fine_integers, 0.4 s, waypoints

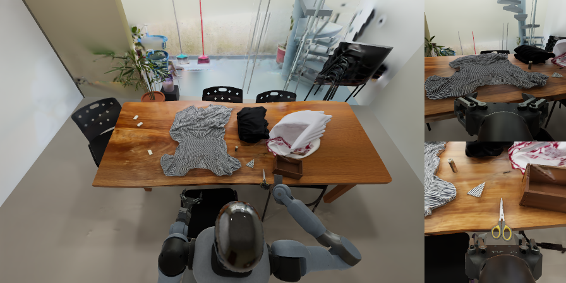R 495 -297 69, 55 0 -83, -1 -100 -1, 63. L 415 203 97, 95 -15 -28, -16 -99 0, 103. Camera -100 76 1274, 62 2 -78, 6 -100 2
49515,-29708,6936,-30022,118,-9082,6321,41476,20316,9702,24324,-1988,18244,10320

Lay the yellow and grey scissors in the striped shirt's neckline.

49998,-30325,6783,-30246,210,-8717,5958,41476,20317,9702,24325,-1988,18244,10320
